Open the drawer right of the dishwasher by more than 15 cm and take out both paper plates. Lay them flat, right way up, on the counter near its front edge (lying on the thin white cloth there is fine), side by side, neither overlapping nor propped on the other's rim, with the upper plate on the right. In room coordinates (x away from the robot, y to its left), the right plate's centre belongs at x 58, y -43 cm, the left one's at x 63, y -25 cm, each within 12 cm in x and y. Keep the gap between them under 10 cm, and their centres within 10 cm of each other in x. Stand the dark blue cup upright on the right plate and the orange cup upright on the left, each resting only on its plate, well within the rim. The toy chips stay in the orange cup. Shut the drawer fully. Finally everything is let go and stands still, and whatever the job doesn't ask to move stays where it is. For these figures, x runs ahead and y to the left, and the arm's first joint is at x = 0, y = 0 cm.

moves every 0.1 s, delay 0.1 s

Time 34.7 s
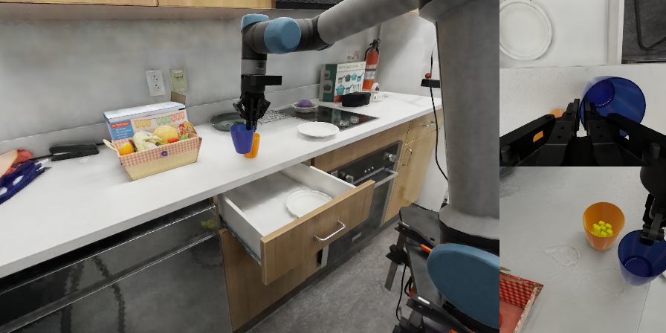C527 R498564439491599493418489444005

R500485501
R500485501
R500483501
R500484501
R500485501
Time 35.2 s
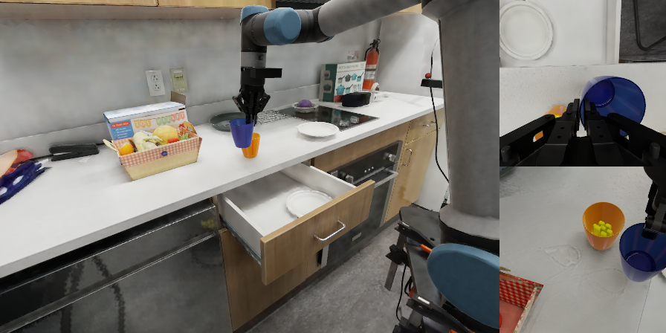C527 R498558439491599493418489444005

R500484501
R500485501
R500490501
R500495501
R500495501
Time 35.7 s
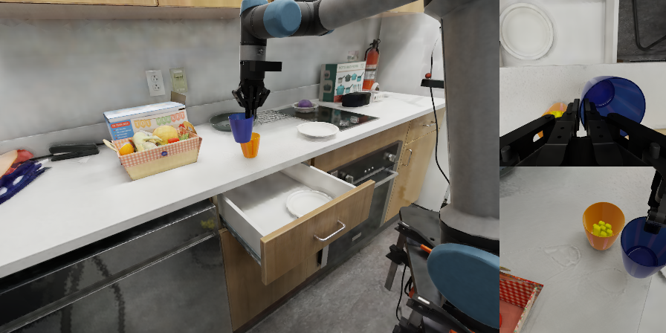C527 R498555439491599493418489444005

R500496501
R500496501
R500497501
R500498501
hold
hold
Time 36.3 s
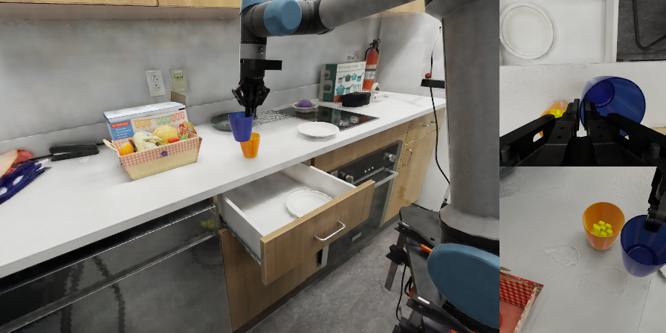C527 R498554439491599494418489444005

hold
R507500513
R526504549
R557510594
R593519630500500499495
R571516591
R590521592
